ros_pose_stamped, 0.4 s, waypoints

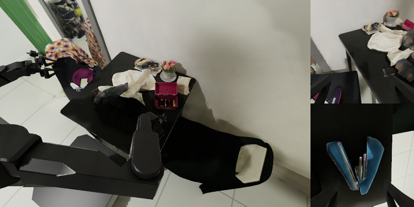R 344 -447 38, -11 -15 -98, -20 -96 17, 66. L 394 281 208, 81 -47 -34, -50 -87 0, 92. Camera 129 -572 805, 46 25 -85, 48 -88 0
right_pose: {position: {x: 0.3443, y: -0.4472, z: 0.0375}, orientation: {x: 0.990, y: -0.105, z: -0.048, w: 0.081}}
right_gripper: {position: 0.0659}
left_pose: {position: {x: 0.3935, y: 0.2811, z: 0.2085}, orientation: {x: 0.791, y: -0.210, z: 0.555, w: 0.149}}
left_gripper: {position: 0.0919}

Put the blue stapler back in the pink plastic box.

right_pose: {position: {x: 0.3430, y: -0.4444, z: 0.0218}, orientation: {x: 0.990, y: -0.103, z: -0.057, w: 0.083}}
right_gripper: {position: 0.0657}
left_pose: {position: {x: 0.3935, y: 0.2809, z: 0.2085}, orientation: {x: 0.791, y: -0.211, z: 0.555, w: 0.150}}
left_gripper: {position: 0.0932}
